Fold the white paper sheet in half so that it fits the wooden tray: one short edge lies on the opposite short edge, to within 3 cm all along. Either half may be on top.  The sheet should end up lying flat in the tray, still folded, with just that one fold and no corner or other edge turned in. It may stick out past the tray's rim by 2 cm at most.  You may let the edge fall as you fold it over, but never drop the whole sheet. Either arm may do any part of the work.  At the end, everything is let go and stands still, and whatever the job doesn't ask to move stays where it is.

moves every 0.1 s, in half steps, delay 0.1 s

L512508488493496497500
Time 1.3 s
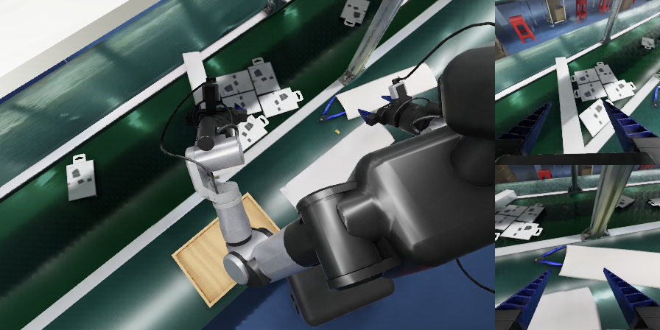C572 R610730382459560569587501550104e665684275 L480698363495558581600500506104e505686254

L523518477485492494500
L538526466477492492490
L547532457472490490490
L549530456472488490488
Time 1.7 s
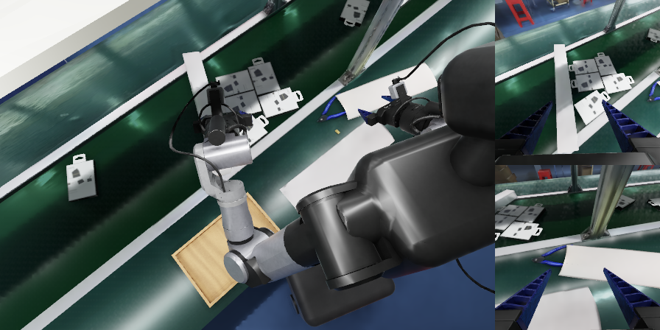C572 R610730382459560569587501550104e665684275 L486704355493571570599495515095e505686255

L549530456470486489492
L552530455470488489489
L553530453472488490493e473484508
L554532449471488487490e466480503
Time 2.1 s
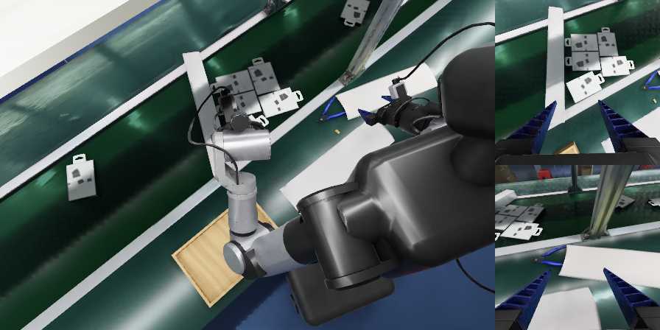C572 R610730382459560569587501550104e665684275 L496711345493585552596491528081e503685259

L554534445468490488493
L559534445470488489489
L561534444470488489492
L560534437469490491489e434446507
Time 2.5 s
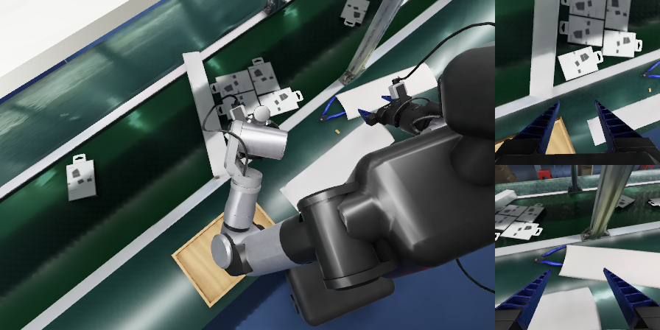C572 R610730382459560569587501550104e665684275 L508719333498595530591490540068e496680260

L561534435469490491493e451454514
L565534430470490489490
L569534432470488489493
L570534428468488488489e487488520
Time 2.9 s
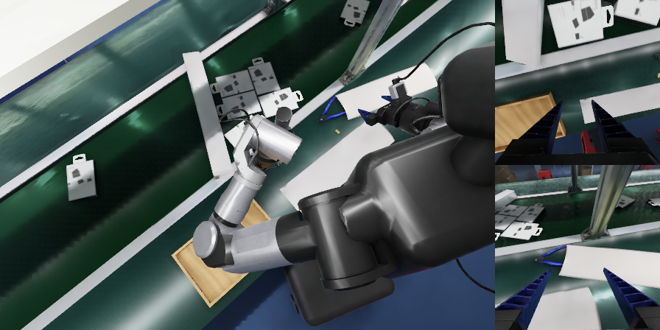C572 R610730382459560569587501550104e665684275 L520725321503599511587492549057e489674262

L568534427468490488492e493494517
L566534428470488489490
L568532429471488487493
L556526441476490490493e507506505
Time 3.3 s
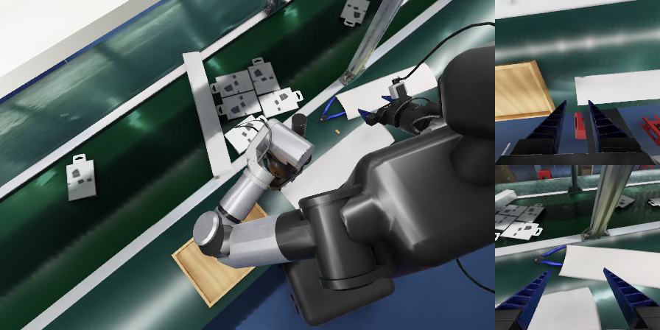C572 R610730382459560569587501550104e665684275 L536732304513598487580497559042e489674265

L540520456481492494500e496496509
L518510479490498498500
L505504493
hold
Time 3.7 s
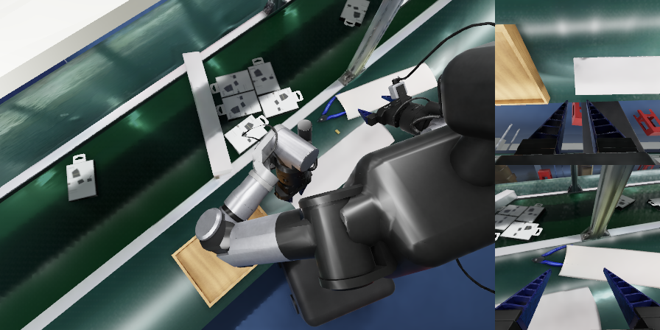C572 R610730382459560569587501550104e665684275 L541735298516597479578501562038e490675265

hold
L496526505
L493548506
L494538499
L497530501e479478513
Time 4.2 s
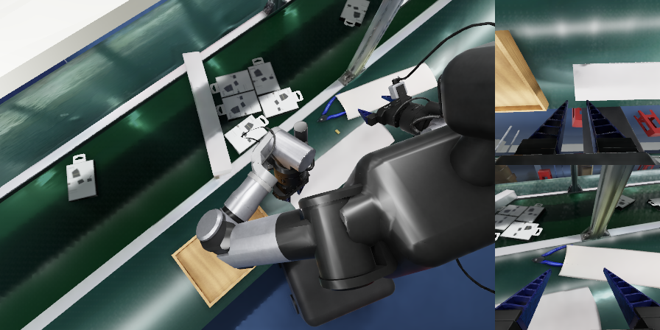C572 R610730382459560569587501550104e665684275 L540740299516597480579500562038e490675265

L497532503e475474518
L490528502
L496522500
L499518502
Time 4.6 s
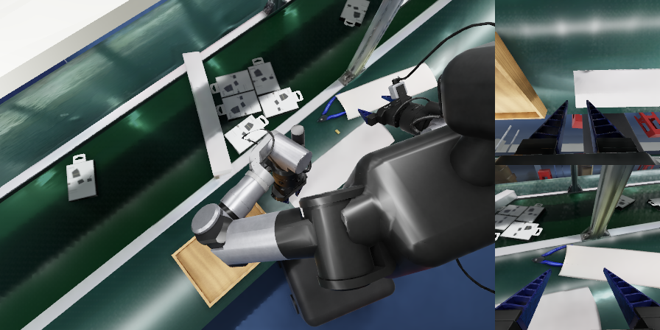C572 R610730382459560569587501550104e665684275 L539746300516597479579500562038e487672266

L500516500e492490509
L500512500e488486512
L496510500
L500510500
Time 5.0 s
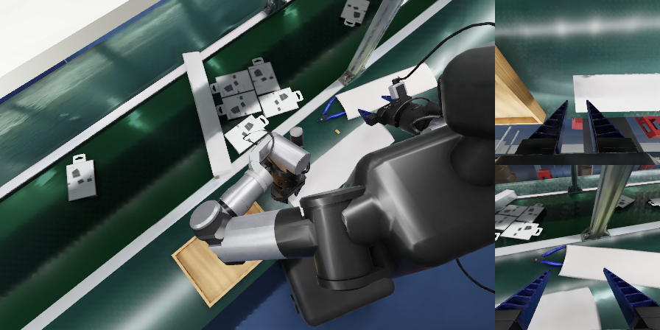C572 R610730382459560569587501550104e665684275 L539749300516597479579500562038e486671268

L500512500
L502514501
L501508498
L501504498500500500461e494494504
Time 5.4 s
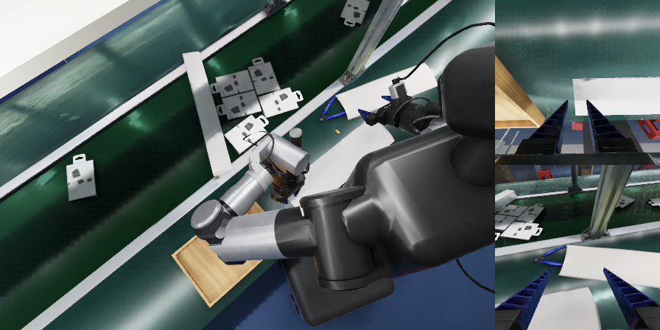C572 R610730382459560569587501550104e665684275 L539751300516597479579500562038e487671268

L500502500500500500461e494492504
L499500502500500500476
L500500500500500500492
L500500500500500500492
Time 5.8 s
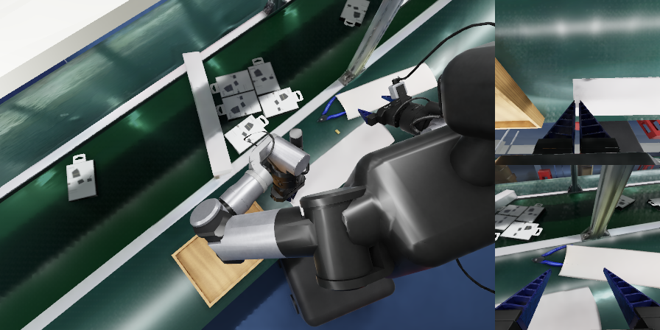C572 R610730382459560569587501550104e665684275 L539751300516597479579500562009e485670268

L500500500500500500492
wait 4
L487472490
L476446481
L459428469
L448422458
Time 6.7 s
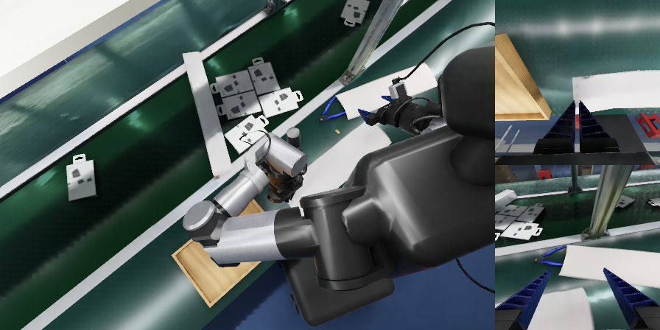C572 R610730382459560569587501550104e665684275 L535742296516596479578500562009e481662264

L436428451
L435434448
L430440446
L428444445
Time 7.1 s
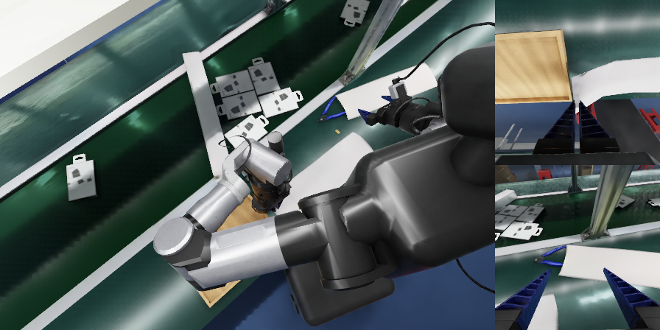C572 R610730382459560569587501550104e665684275 L521728285516596479579500562009e473638254

L422452443
L419456441499498502492
L412462441
L405468437498496504492
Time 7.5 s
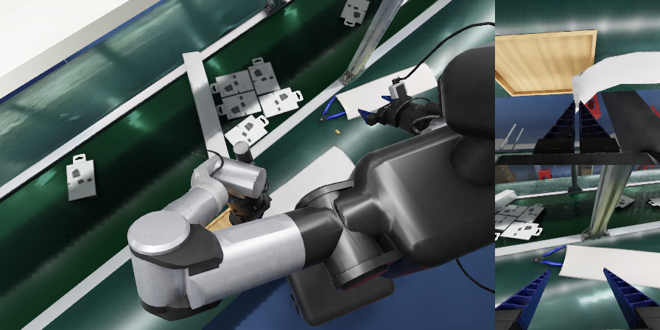C572 R610730382459560569587501550104e665684275 L507719276518597481579498562009e474605252

L402474434498494504492
L402478438498494504492
L406484440
L408488436
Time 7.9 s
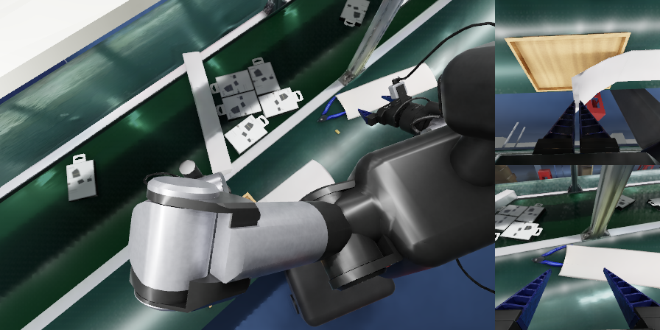C572 R610730382459560569587501550104e665684275 L486714262517597481577499563009e483585257

L407494432492496509492
L407498432486496518492
L414504431486500518492
L416506427484500517492
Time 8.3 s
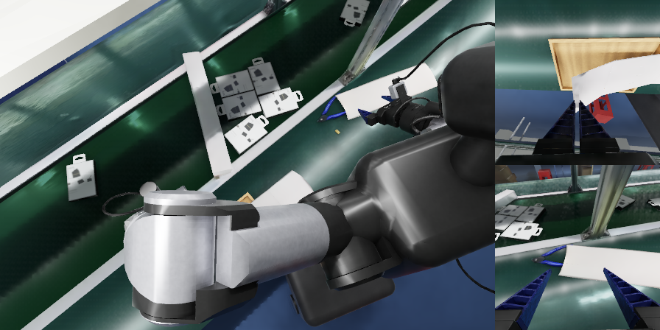C572 R610730382459560569587501550104e665684275 L470713250510596475576509564009e483586255

L416508427485500515492e484522506
L418508428487498516492e483526504
L416510427487498516492
L416510427487500514492
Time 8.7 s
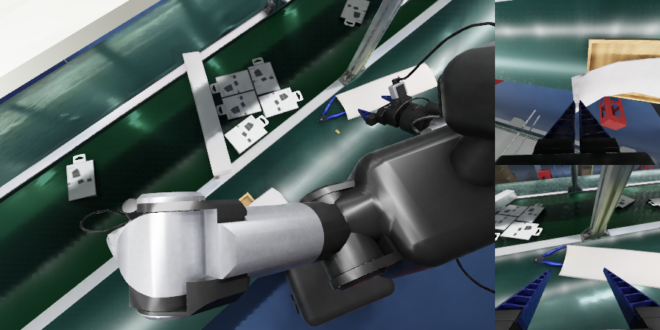C572 R610730382459560569587501550104e665684275 L450715233497593464574526562009e480591254

L419508426487500514492
L420506428487500514492
L436506442489500510492
L452504455492500509492
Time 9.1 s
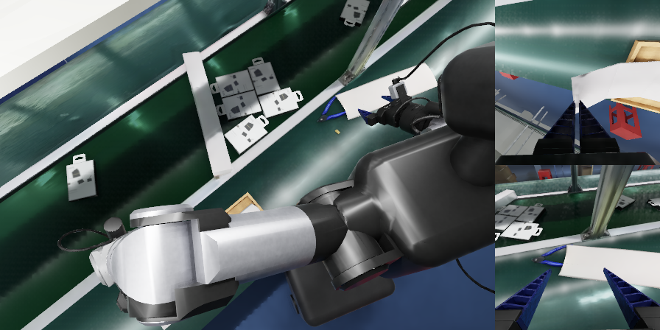C572 R610730382459560569587501550104e665684275 L434716220488589457571538559009e477598252

L475502478496500505492
L494502493
hold
hold
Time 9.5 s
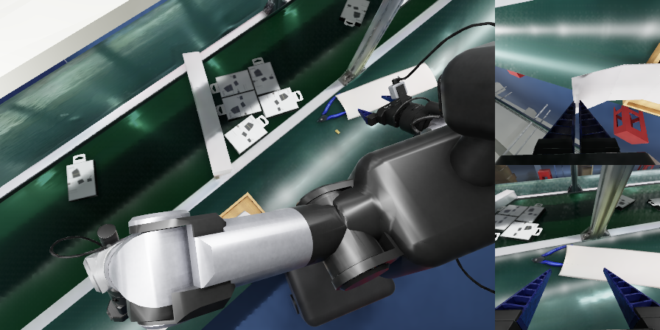C572 R610730382459560569587501550104e665684275 L431716217486588455570541559009e476600251

hold
L518482514504500495492
L536462528508500491492
L551442544511502485492
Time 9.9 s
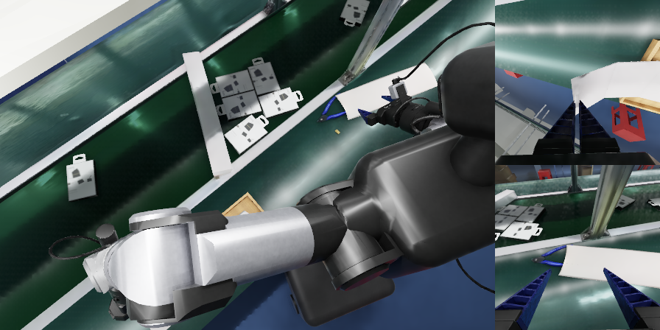C572 R610730382459560569587501550104e665684275 L434713220489590458571537560009e478595252

L567436553514502482492
L574436560517500481492
L580442563516500478492
L582454568518500479492
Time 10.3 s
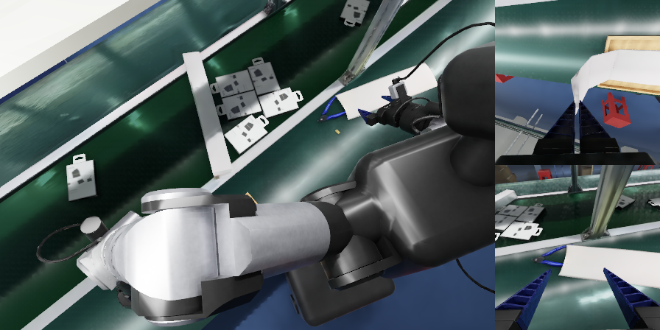C572 R610730382459560569587501550104e665684275 L447701230501594467575522562009e485583254

L585462571518500479492
L589476571518500479492
L590488574518502479492
L592506574515502480492
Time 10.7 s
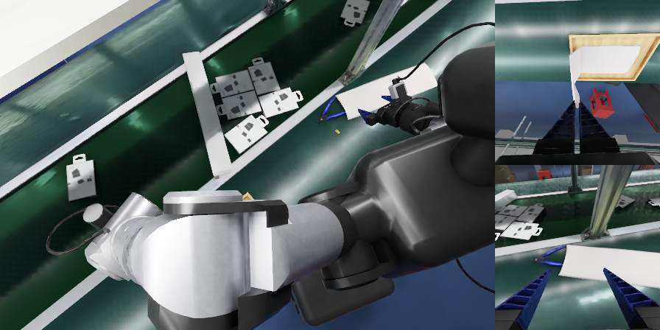C572 R610730382459560569587501550104e665684275 L465694245515597479577502564009e492576253

L589516575514502482492
L587532572514500482492
L586546569514500482492
L582560563512502488492
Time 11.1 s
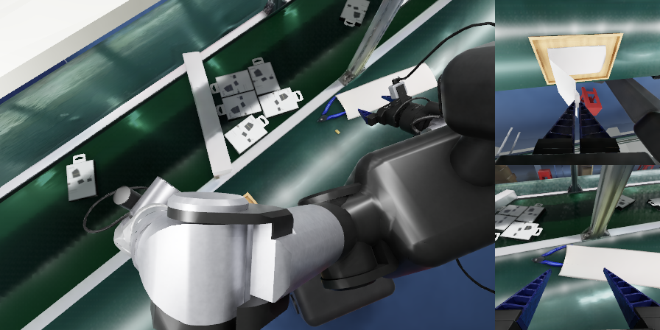C572 R610730382459560569587501550104e665684275 L482699260527596489576486564009e491577252

L575568558508502492492
L569578552503502493492
L563586547503502493492
L555594539504502495492
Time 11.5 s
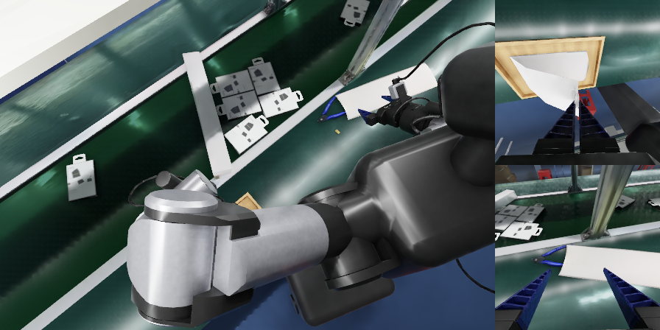C572 R610730382459560569587501550104e665684275 L498717273532594493575479563009e480592253

L549598534
L538600529500500500492
L527600524497498503492
L518580519
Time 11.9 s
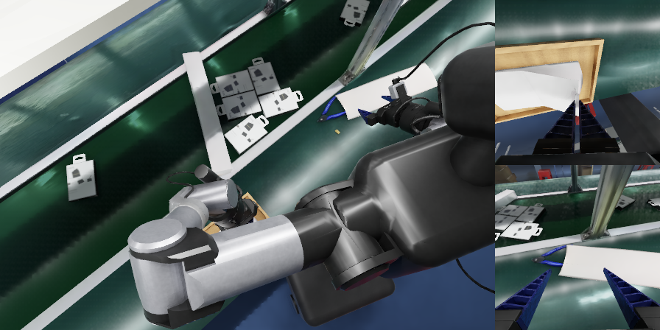C572 R610730382459560569587501550104e665684275 L505735277532594492576480562009e473614248

L513558516499500502492
L501528507
L501508503
hold
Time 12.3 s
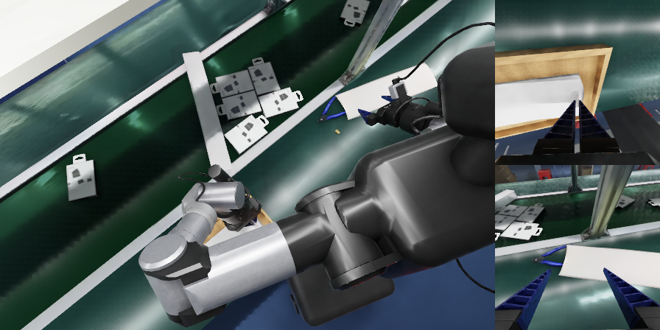C572 R610730382459560569587501550104e665684275 L508745280531595492576481563009e472631245

hold
hold
L498500499500500500520
L498500499500500500520
L500500500500500500515
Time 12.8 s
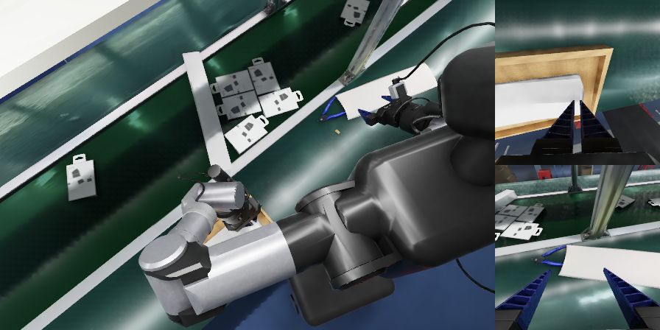C572 R610730382459560569587501550104e665684275 L507745280531595492576481563019e472631245

hold
hold
hold
hold
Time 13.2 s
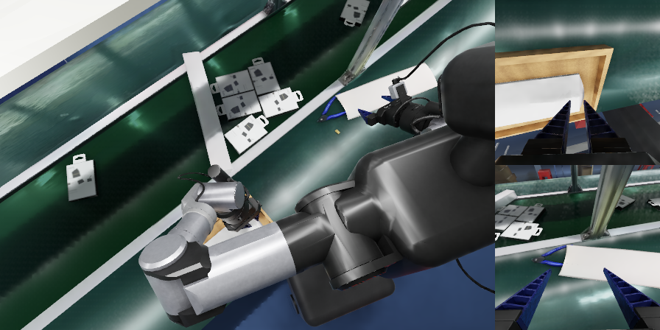C572 R610730382459560569587501550104e665684275 L507745280531595492576481563027e472630245

L493466497
L487432494
L459422484
L439426474
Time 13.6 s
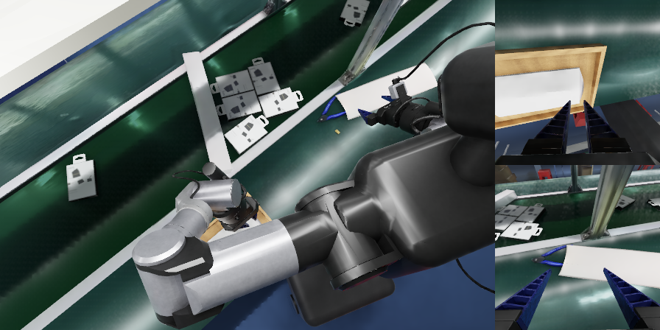C572 R610730382459560569587501550104e665684275 L504734279532594492575480562027e473617248

L431438473
L437450475
L466474483
L485494496
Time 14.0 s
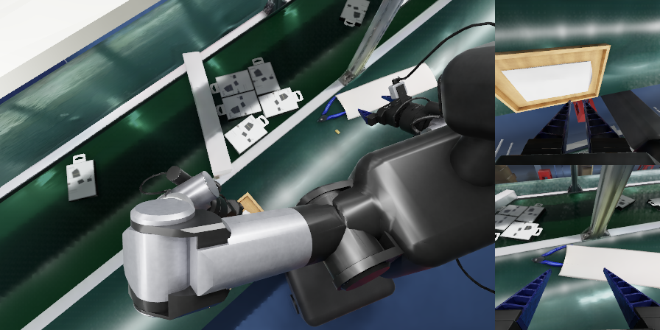C572 R610730382459560569587501550104e665684275 L492724274531595491576481563027e475599254

hold
hold
hold
hold
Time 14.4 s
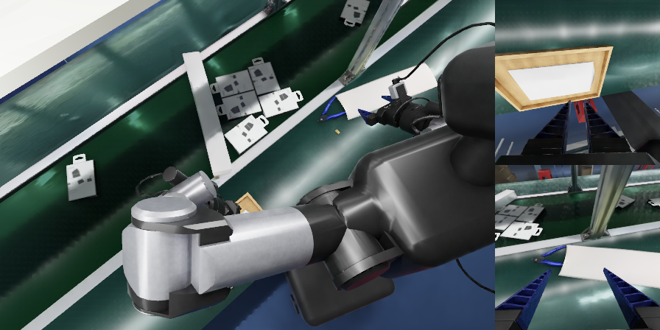C572 R610730382459560569587501550104e665684275 L492724274531595492576481563027e476598254

hold
hold
hold
hold
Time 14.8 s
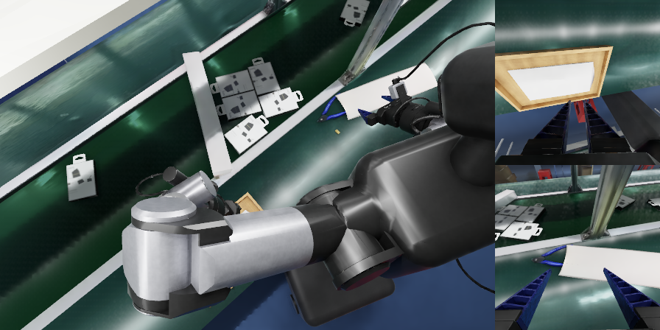C572 R610730382459560569587501550104e665684275 L492724274531595492576481563027e476598254

hold
hold
hold
hold
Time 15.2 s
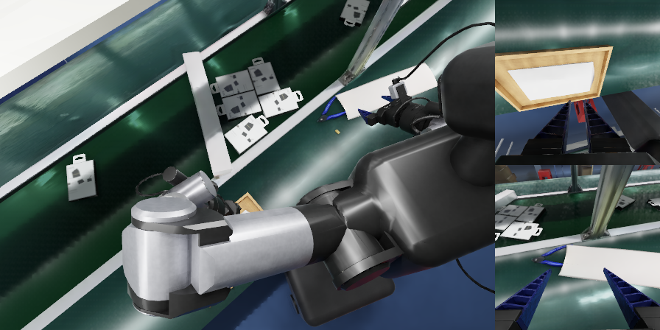C572 R610730382459560569587501550104e665684275 L492724274531595492576481563027e476598254

done
